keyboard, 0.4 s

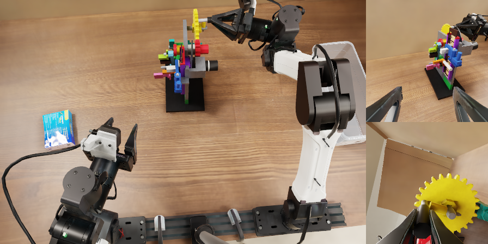R 86 659 560, -98 -7 20, -1 96 29, 15. L -143 648 248, 26 14 95, 96 0 -27, 57. Camera 891, -1 93 37, 100 1 0

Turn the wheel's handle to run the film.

R> d1 f10 w5 x5
